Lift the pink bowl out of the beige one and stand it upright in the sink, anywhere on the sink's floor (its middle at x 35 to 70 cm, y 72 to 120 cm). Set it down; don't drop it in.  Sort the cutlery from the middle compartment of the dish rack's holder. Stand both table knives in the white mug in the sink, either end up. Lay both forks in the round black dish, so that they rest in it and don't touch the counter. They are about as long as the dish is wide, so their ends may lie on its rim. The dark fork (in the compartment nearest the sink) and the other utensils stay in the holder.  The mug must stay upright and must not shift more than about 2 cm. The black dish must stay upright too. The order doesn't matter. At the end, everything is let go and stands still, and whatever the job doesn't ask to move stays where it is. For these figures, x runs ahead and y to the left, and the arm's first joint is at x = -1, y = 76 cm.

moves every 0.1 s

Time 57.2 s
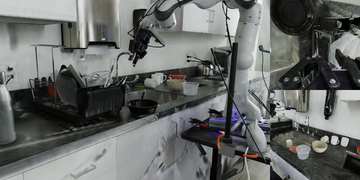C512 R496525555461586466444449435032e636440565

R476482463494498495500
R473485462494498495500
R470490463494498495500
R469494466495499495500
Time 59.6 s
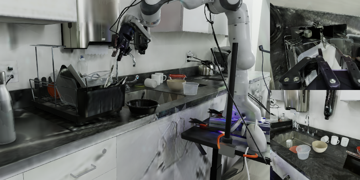C512 R477520529467584456443445438032e616446567

R500501503
R501500502
R501500502
hold
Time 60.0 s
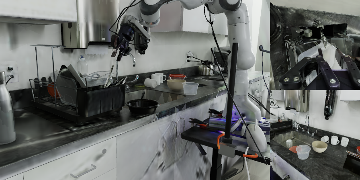C512 R477520530467584456443445438032e616446567

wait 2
R497512494
R494524487
R489533483
R485537480
R484533482
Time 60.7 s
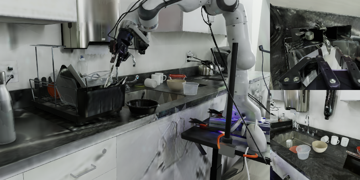C512 R476528527469584456443447438032e611448567

R485526485
R487516488
R488509491499501503500
R492500495499501503500
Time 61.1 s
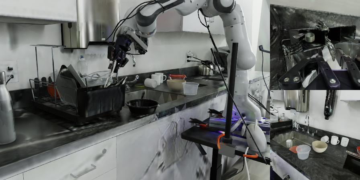C512 R474534524470584456443447438032e608450567

R495494498499501503500
R497494498500501503468
R497495498500501502468
R498497498500501502471
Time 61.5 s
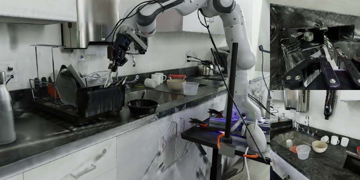C512 R473533524469584456443446438016e607450567

R499497498500501502480
R499498498500501502488
R500499498
R500500498
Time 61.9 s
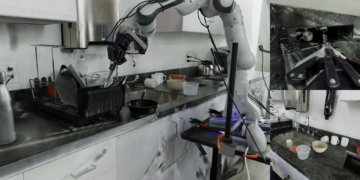C512 R472532524468584456443446438003e607450567

hold
hold
hold
R502500500
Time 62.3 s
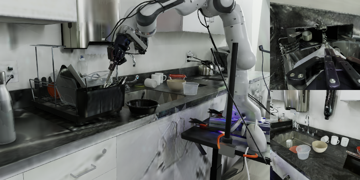C512 R472532524467584456444445438003e607450567

R502500500
R510486506
R517472511
R526452519
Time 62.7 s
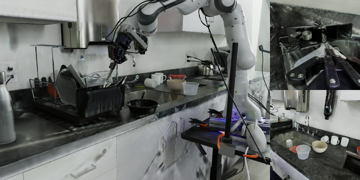C512 R473529525466583457444445438003e610449567

R534437524500501500498
R539428528
R541426529500501500497
R541428530
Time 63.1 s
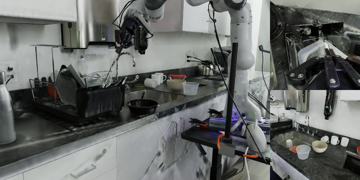C512 R481509533464584459444445438003e623443566

R540431531
R537439535
R535445538498499498497
R530459541499499497498
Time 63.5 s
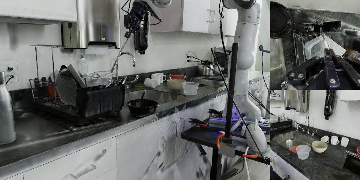C512 R491492544463584461442446439003e635440565

R525471541501498496497
R521480540502497496497
R518492542503496496498
R517499544505496496498
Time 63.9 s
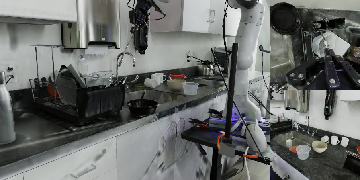C512 R498487556465586463439449439003e640440565

R517503544505496496498
R515513541506496496498
R514521537506496496498
R513527533507496496498
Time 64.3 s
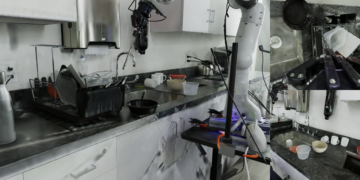C512 R501492568469589468437455437003e640440566

R512533531507496496498
R510536530507496496498
R507536529506496497497
R505537530506497497498
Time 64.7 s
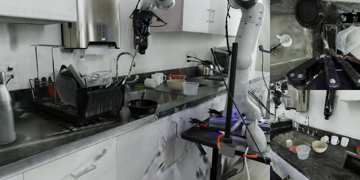C512 R505502575473592473435462434003e640440567

R503538530507497498498
R502538530507497498498
R502539530507497497498
R502539531507497497498
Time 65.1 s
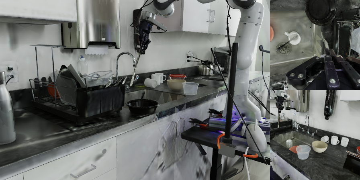C512 R507515583477595480433469432003e638440567

R501538531506496497498
R501539531506496497498
R501539531506497497497
R501538531506497497498
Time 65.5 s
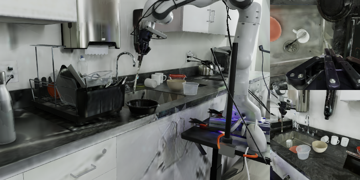C512 R508526590480597485432475431003e636440569

R501538530506497497498
R500535529506497497498
R500531526505496498498
R499525523505496498498
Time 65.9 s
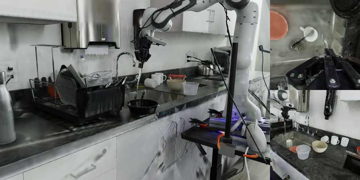C512 R510538598483598491431482430003e632441571

R498517518504496499498
R498513516503497499498
R498511514502497499498
R498510514502497499498
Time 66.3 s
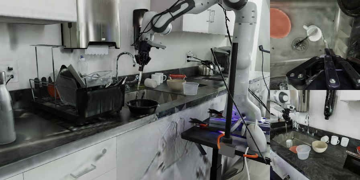C512 R510543600484598494431484429003e630442572

R498510514502497499498
R498510514502497499498
R498509513502497499498
R497509513502497499498
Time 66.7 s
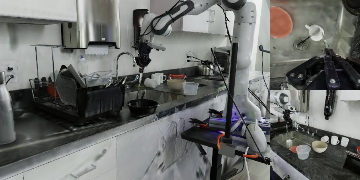C512 R511545602485599495431485429003e629442572

R497507512502497499498
R497505511502497499498
R497503509501497499498
R497501508
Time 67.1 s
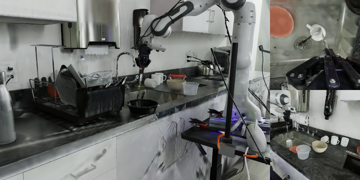C512 R511547603485599496431487429003e628442573

R496501508
R496501508
R496500507
R495500505
R496499502
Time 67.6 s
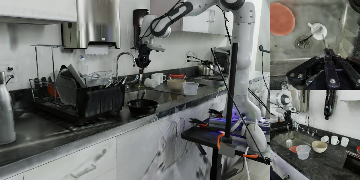C512 R511547605485599496432487427003e627442574

R497499500
hold
R501499498
R502499498
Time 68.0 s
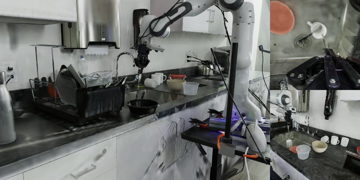C512 R509547606485599496433487427003e626443574

R503499498
R503499498
R502499499
R502499499
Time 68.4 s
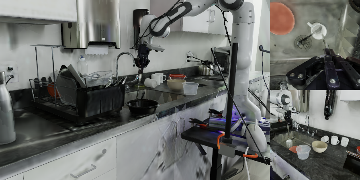C512 R510547605486599496433487427003e626443574

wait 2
R500508499502501501498
R498516499503500501498
R496531498503501501498
R493544498502501502498
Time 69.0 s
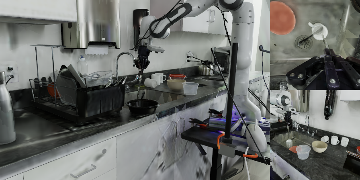C512 R510550605487599497434489425003e625443574

R493540498
R492543498
R491544499501502502498
R492541498501503502498
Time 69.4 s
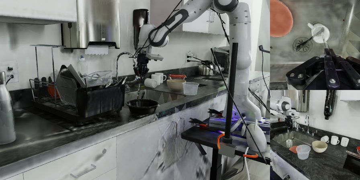C512 R509562604487599497435489425003e620445576

R492538498501503502498
R494528498501503502498
R494519499501503502498
R497511500501502502536
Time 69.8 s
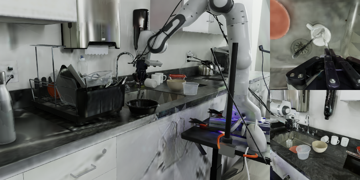C512 R507570604487599498434490425004e615447578

R497506500501502502536
R498504501501502502533
R498504500501503502525
R498504500500503502516
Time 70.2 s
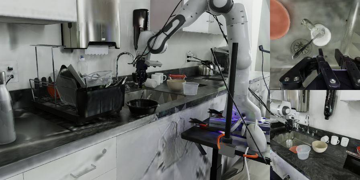C512 R507570604487599498434490425034e615447578

R498504500500503502508
R499504500
R500504499
R500503499
